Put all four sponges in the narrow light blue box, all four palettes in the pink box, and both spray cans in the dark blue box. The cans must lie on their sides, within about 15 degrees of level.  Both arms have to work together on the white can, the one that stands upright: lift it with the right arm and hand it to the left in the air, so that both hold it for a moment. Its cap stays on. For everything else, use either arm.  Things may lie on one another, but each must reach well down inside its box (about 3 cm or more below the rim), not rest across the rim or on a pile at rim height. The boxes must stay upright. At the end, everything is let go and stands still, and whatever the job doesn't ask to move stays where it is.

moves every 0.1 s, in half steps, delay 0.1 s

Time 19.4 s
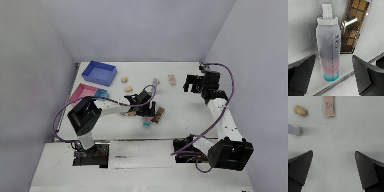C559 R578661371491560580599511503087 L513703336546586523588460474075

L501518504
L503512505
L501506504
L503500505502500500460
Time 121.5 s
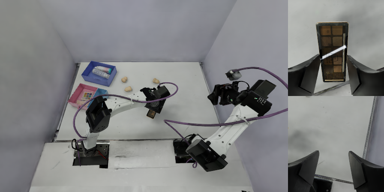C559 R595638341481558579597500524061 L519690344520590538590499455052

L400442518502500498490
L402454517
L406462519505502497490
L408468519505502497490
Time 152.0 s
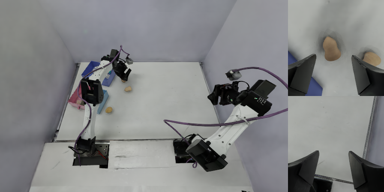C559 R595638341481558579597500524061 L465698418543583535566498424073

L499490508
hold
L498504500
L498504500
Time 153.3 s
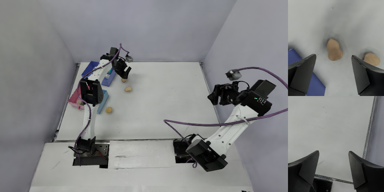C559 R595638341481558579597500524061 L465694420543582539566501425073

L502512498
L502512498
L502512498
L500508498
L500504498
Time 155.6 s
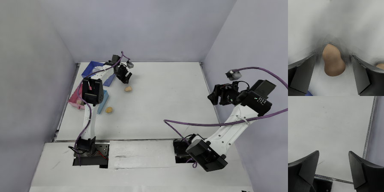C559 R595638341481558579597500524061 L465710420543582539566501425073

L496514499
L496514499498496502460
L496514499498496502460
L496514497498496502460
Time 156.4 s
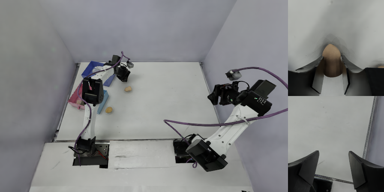C559 R595638341481558579597500524061 L466710421544581540566501425029

L493514495495498503471
L491514492495498503490
L493514491495500503490
L493514491495500503490
L493514491495500503490
L493514491495500503490
L493514491495500503490
L495486491495500503490
L493458491495500503490
L487418482497506506490
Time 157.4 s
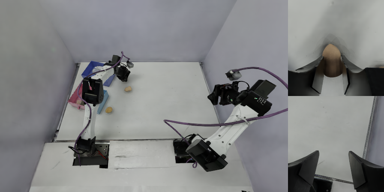C559 R595638341481558579597500524061 L466710421543581540567501426029

L480380474499510508490
L462358457504526511490
L445342438510540514490
L449360449513534510490
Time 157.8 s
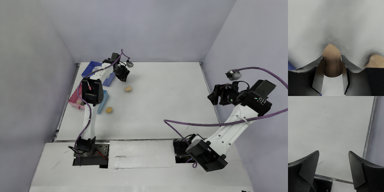C559 R595638341481558579597500524061 L463705416541585533563499422029

L446362447517538509490
L449380439515542507490
L448406423511550510490
L444414418511552510490
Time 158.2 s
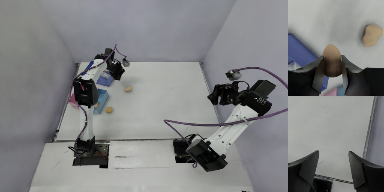C559 R595638341481558579597500524061 L454692409539587529550506414029

L442424420513554508490
L444432420513556508490
L446440422515556508490
L448444423515558508490
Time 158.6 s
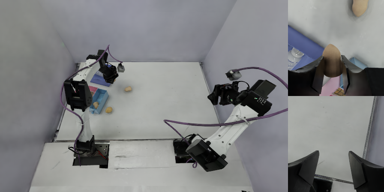C559 R595638341481558579597500524061 L444688397538590521530509405029

L448448421515558507490
L447446425515558507490
L445450424515556508490
L446454422515556508490
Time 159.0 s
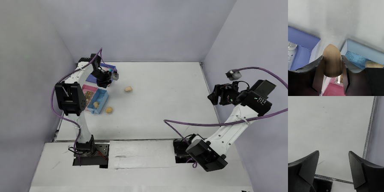C559 R595638341481558579597500524061 L434687386536592513506512401029

L450472423513554510490
L449488427513552510490
L460506447511542508490
L473518465511532506490
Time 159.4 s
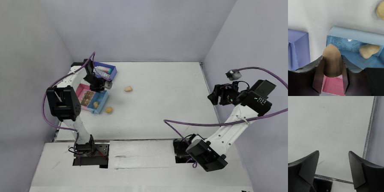C559 R595638341481558579597500524061 L426689375535593507484514402029

L486518488512522504490
L494512501514514502490
L494506511516508501490
L496506512514506500490
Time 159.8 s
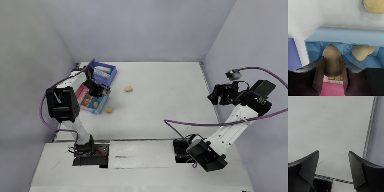C559 R595638341481558579597500524061 L424697371534594503474512404029

L496510510512504500490
L496510510510504500490
L496502510510504500490
L497502508508504499490
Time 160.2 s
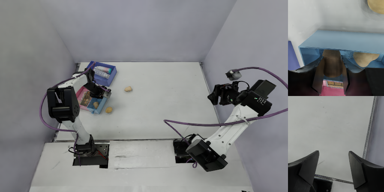C559 R595638341481558579597500524061 L424702371533594505473515405029

L497502508506502499490
L497504504
L495500503
L496502501
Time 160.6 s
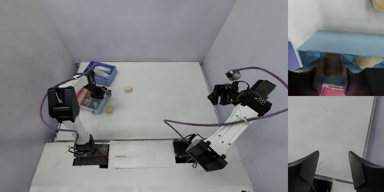C559 R595638341481558579597500524061 L424704372533594507473517405029

L496504499
L496508499
L496506497
L496498499502502498515
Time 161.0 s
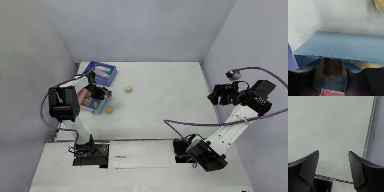C559 R595638341481558579597500524061 L424706372533594508473517405029

L496492499502502498515
L496488501502502498514
L496488499
L496488499
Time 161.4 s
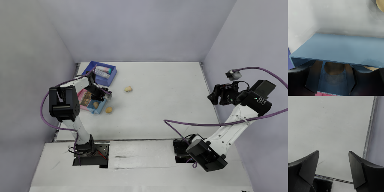C559 R595638341481558579597500524061 L424707372533594508473517405043

L498488498
L500488500
L502488500
L502488500
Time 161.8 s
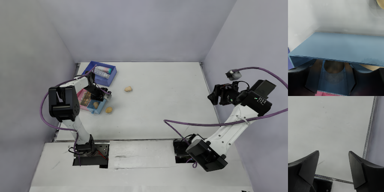C559 R595638341481558579597500524061 L423707372533594508473518405043

L502488502
L501488504
L501488504
L503488507
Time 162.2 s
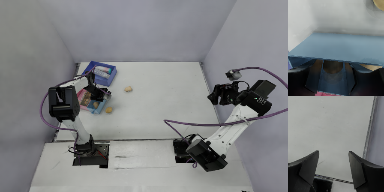C559 R595638341481558579597500524061 L423707371533594507472517405043

L503488509
L503490509
L503494507
hold
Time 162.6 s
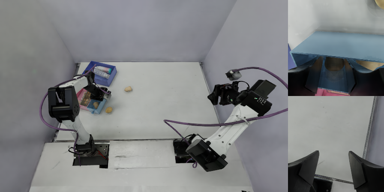C559 R595638341481558579597500524061 L423706372533594508472518406043

hold
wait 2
L502472500
L500442500
L510402502498498498500
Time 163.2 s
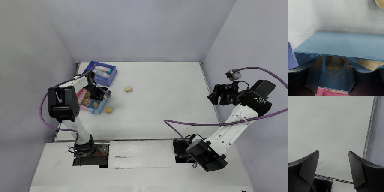C559 R595638341481558579597500524061 L423704373534594509472519406043

L518374501496494497500
L542396501491486492500
L565432496484478487500
L588478496477474482525
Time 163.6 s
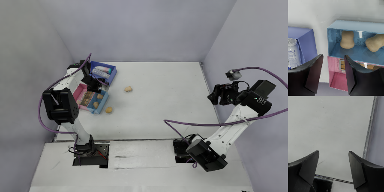C559 R595638341481558579597500524061 L425685378535593515476525406043

L597502504475470480525
L594518517475466480517
L593528525475462480500
L593530529477462480500
